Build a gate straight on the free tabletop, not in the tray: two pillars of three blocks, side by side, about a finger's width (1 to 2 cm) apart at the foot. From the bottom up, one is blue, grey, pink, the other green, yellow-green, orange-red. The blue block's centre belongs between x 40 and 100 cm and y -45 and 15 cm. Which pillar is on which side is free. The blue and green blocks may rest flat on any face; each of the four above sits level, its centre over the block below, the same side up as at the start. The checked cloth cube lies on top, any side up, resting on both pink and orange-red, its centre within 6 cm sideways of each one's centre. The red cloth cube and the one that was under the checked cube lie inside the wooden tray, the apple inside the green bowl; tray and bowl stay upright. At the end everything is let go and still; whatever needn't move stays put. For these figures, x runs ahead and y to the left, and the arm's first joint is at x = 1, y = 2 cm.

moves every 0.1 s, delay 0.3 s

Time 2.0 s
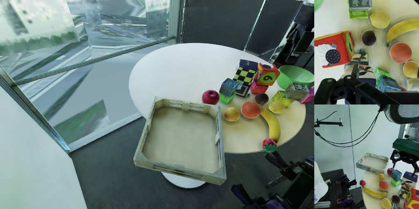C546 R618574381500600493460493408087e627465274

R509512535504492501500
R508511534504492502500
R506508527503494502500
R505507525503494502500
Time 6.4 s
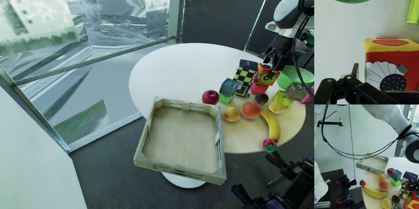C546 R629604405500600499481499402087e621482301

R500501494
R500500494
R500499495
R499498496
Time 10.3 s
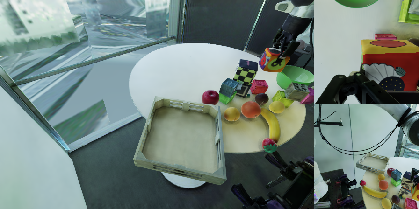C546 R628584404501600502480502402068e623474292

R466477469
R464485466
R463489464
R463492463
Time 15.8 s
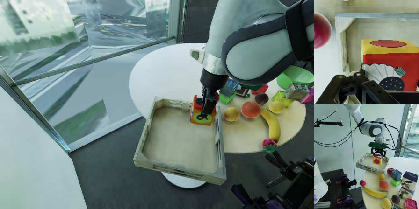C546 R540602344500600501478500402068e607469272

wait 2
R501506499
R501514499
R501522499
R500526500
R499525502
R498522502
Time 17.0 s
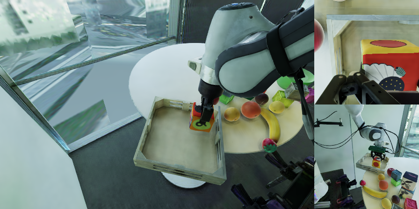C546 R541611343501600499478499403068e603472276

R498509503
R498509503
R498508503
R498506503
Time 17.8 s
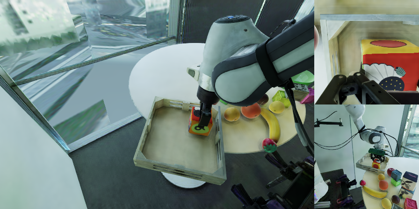C546 R541616343502600499477499403068e601474278

hold
hold
hold
hold
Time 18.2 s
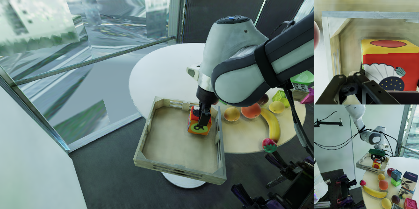C546 R540617344500600500478500402068e600474278

R501499499
R502499499
R502499499
R501499499
R501499498
R501499498500500500520
R501499498500500500520
R501499499500500500520
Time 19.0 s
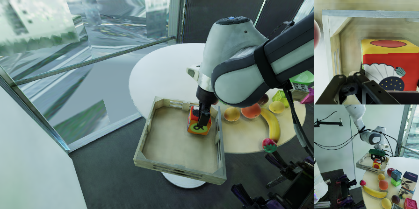C546 R540617344500600500479500402068e600474278

R501499499500500500512
hold
hold
hold
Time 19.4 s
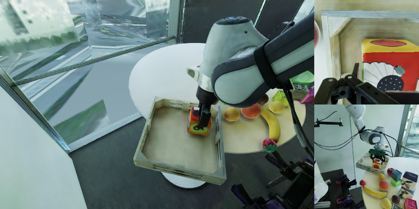C546 R540617344500600500479500402087e600474278

hold
hold
hold
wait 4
R500486500
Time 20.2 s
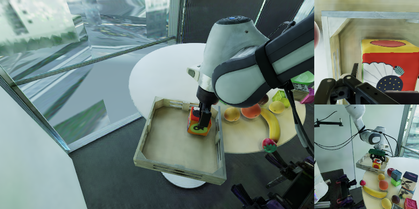C546 R540617343500600500479500402088e601474278

R501472501
R506457505499496500500
R513447509499492499500
R521450515499488499500
R526457520499485498500
R530468524499482497500
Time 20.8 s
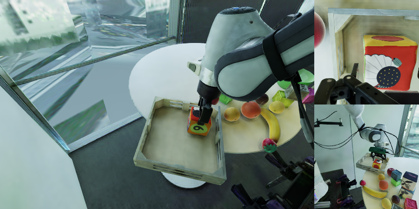C546 R540610345498600501481501402088e603472276

R532477526499480497500
R532484530499478497500
R532488532499477496500
R532491534499476496500
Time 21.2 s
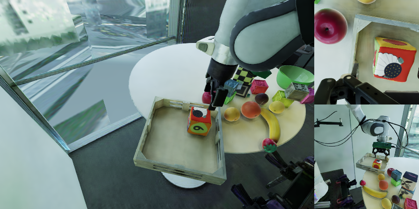C546 R546597350497600501496501400088e611467272

R531493535499475496500
R531495536499475496500
R531498537499475496500
R531501538498475496500
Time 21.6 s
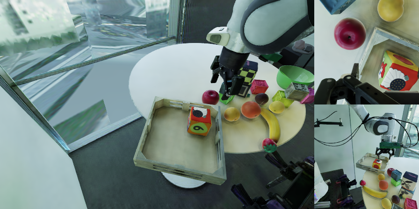C546 R556593358497600501519502402088e614467273

R531504538498475496500
R528507537498477497500
R524508534498480497500
R519508530498483497500
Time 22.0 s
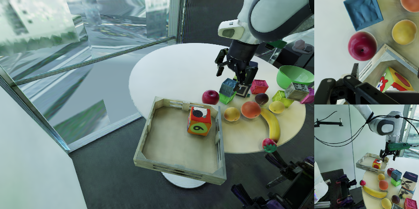C546 R566591367497600501543503410088e616467275

R511506522498488497500
R508506519498490498500
R506505517498492498500
R507505516498493498500
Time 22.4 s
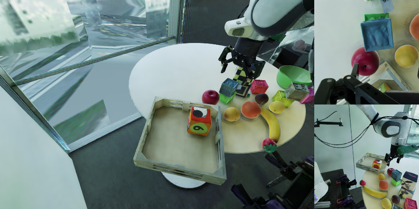C546 R574592375498600502560502420088e617469279

R507505516497493498500
R506505515497494498500
R506505515497494498500
R505505514497495498500
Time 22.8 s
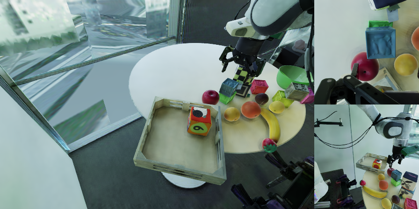C546 R576593378498600502567502426088e617469281

R504505513497495498500
R502505510497497499500
R500504508498498499500
R499504507
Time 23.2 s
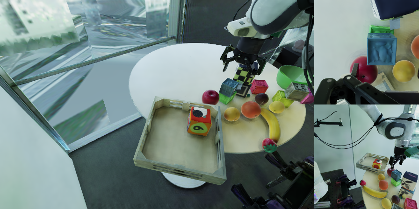C546 R578594381499600502571502430088e617470283

R498503506
R498503506
R498503506
R499503505
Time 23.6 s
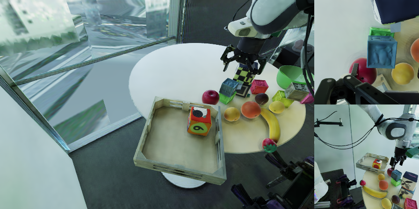C546 R579594381499600502573502432088e617471284

R500502503
hold
hold
R500498499
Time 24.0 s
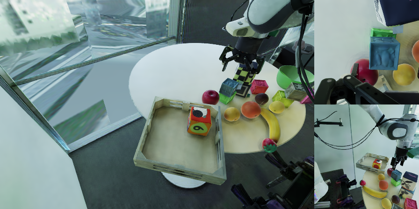C546 R579595383500600500573500432088e616472285

R500498498
R500499498
R500499498
R500499498
R500499498
R500499498
R500499498
R502506499
R504513500
R504522500
R503528501
R502527502
R500526504
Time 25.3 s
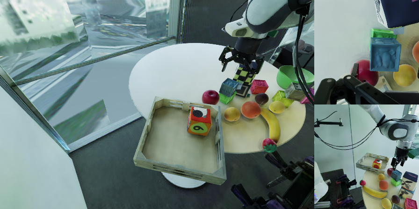C546 R579596383500600499573499432088e615472286

R499523504
R499520505
R499518505
R500516504
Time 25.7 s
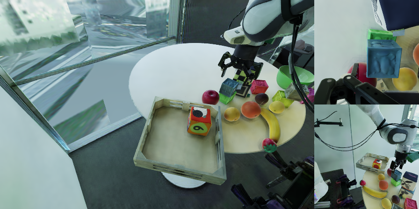C546 R580602382500600498573498432088e614474289

R500515504
R500515504
R500514504
R499513504
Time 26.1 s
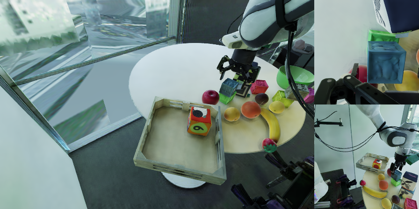C546 R580605382501600498573498432088e613476290

R499511504
R499509504
R500507504
R500506504
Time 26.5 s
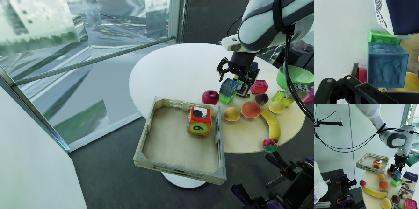C546 R580608382501600498573498432088e613476291

R500506503
R500504501
R500502500
hold
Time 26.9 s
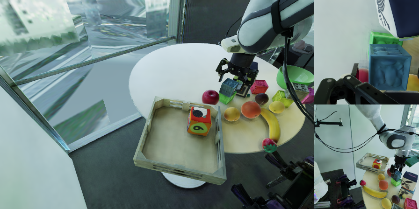C546 R580609383500600499573499432088e613477292

hold
hold
R500499500499501500460
R500499500499501500460
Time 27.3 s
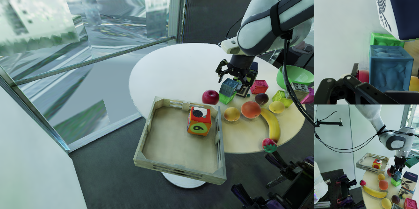C546 R580610383500600500573500432088e613477292

R500499500499501500460
R500499500500500499460
R500499500500500499460
R500499500500500499460
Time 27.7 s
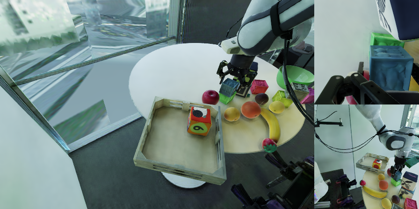C546 R580610383500600500573500431068e613477292

R500500499499500499460
R500500499499500499460
R500500499499500499460
hold
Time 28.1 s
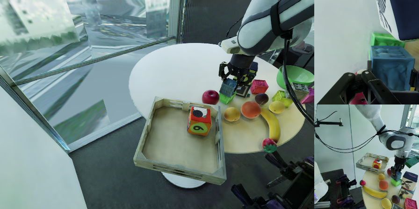C546 R580610384499600500573500431050e613477292

hold
hold
hold
hold
hold
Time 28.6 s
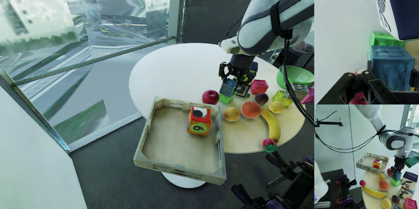C546 R580610383500600499573500431050e613477292

R500500502
R500500502
R500500502
R500500502
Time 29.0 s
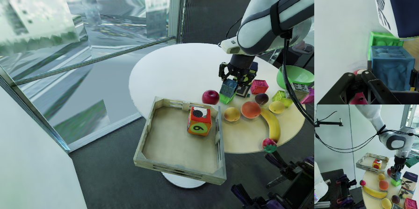C546 R580610383500600499573499432050e613477292

R501491502
R501482501
R501466501
R502452499
R503437498
R504427496
R509425499501503501490
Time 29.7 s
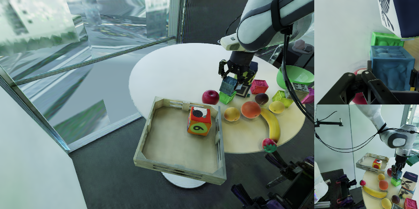C546 R579606384501600499573499432050e613476291

R514427502501506501490
R521440507501509500490
R526453512500511500490
R530467517500514500490
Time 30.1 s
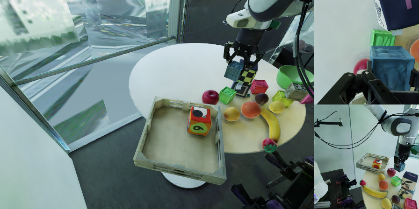C546 R579586385500600499572499431050e617471285

R533477522500516501490
R535485525500517501490
R535491528500518501490
R534498530499519501490
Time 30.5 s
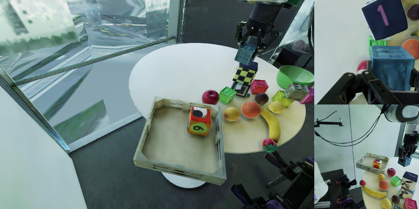C546 R587571389501600500563499423050e620469281

R533503531499519501490
R531508532499519502490
R530511532499519503490
R529513532500519503490
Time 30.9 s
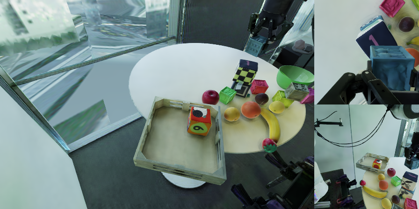C546 R599568397502600500548499412050e622470284

R529515532500519503490
R528517531500519503490
R528519531500518503490
R527521531500518503490
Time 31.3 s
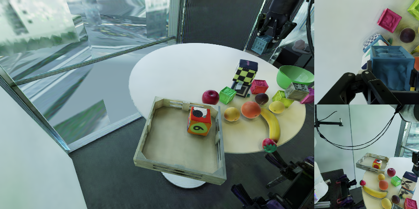C546 R610571405502600500531499405050e622473290

R527523531500517503490
R526526531500517503490
R525528530500516503490
R524530529501516503490
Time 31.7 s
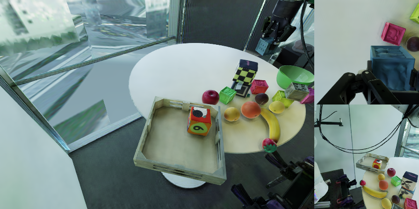C546 R620576413502600499513499401050e623478298

R523532529501515503490
R520535528501514503490
R519537527502512502490
R515541525502510502490
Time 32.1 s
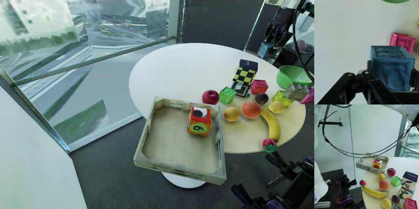C546 R628584419502600498496498400050e624485305

R512543523503508502490
R507543519504506502490
R503539516504504503490
R501532512504503503490
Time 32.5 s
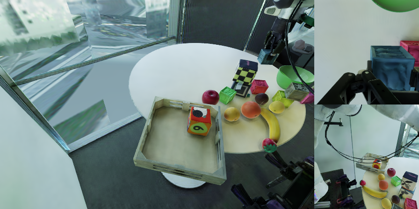C546 R635596424502600496485497401050e625493312

R499520511503502503490
R499515510503501503490
R498512510504501503490
R498512510504501503490
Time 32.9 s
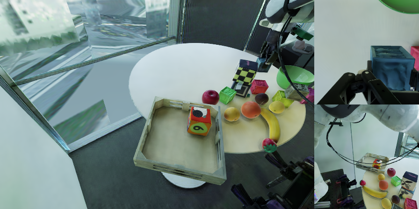C546 R636607425502600496482497402050e625499316

R498513509504501504490
R498513508504501504490
R499512508503501504490
R499512508503501503490
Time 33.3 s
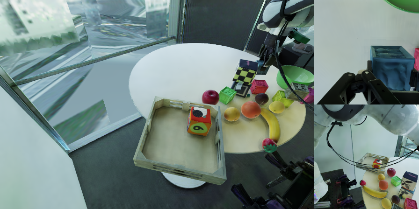C546 R636611426503600496482497402050e625501317

R499511508503501503490
R498508508504501503490
R498505508504501504490
R498502508504501504490
